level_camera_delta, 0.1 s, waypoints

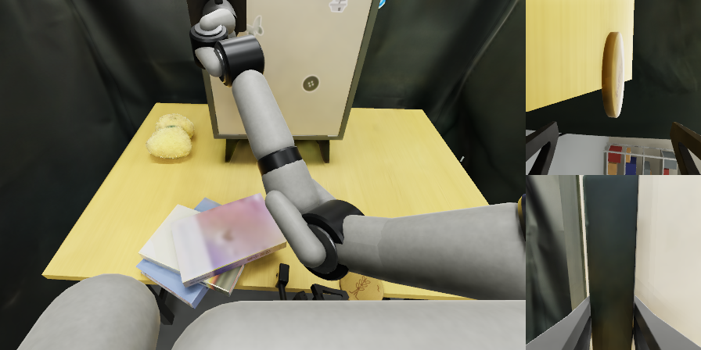R -103 117 614, -26 -18 95, 96 0 26, 30. L 153 598 193, 93 17 33, 18 -98 1, 90. Base. Camera 614, 0 72 70, 100 0 0

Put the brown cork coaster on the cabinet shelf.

R499500500500499500494 L498496508501499500500 B500500500
